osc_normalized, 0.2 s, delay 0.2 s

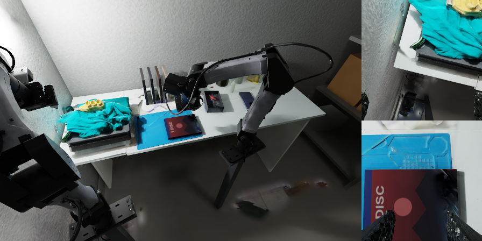R 251 -146 133, 48 -17 -86, -29 -96 2, 47. L 275 357 314, 48 1 -88, 1 -100 -1, 94. Camera -275 158 669, 62 -33 -72, -47 -88 0

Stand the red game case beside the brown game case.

[0.139, -0.041, -0.108, 0.023, 0.117, -0.010, -0.01, 0.000, 0.000, 0.000, 0.000, 0.000, 0.000, -1.00]
